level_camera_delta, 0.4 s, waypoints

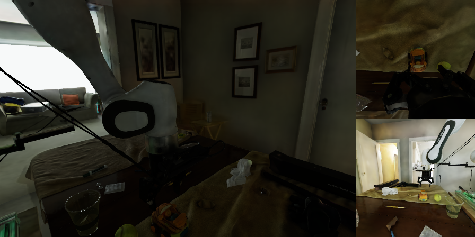R -44 362 432, 2 100 1, -71 2 -70, 89. Camera 479, 0 25 97, 100 2 0

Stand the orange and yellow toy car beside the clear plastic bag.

R519512508499498502499
